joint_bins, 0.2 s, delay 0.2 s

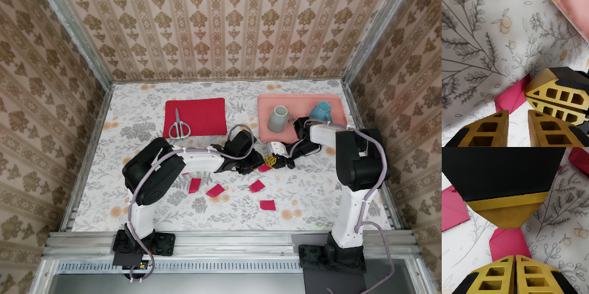R joints 9 122 73 -45 -50 -96, 322 -112 15, -20 74 -64, 97 26 0, 0. L joints -49 113 64 -1 13 -74, 306 -71 36, 26 -61 -75, 30 -68 67, 14. Camera -93 20 851, 49 6 -87, 8 -100 -2

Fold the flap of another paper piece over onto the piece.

128 128 128 128 128 128 0 128 128 128 128 128 128 41
